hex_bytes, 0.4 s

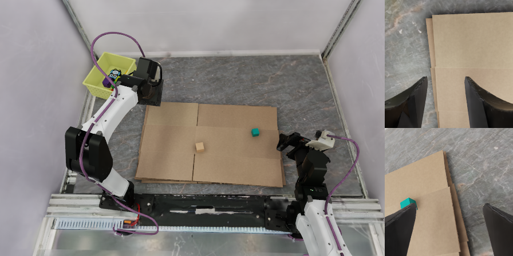R 335 860 403, 13 24 96, 90 38 -21, 85. L -197 819 557, -3 85 53, 99 10 -10, 46. Camera 977, -4 88 47, 100 4 0

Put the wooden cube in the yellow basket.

800800800800800800000682A5570481C7DB740653
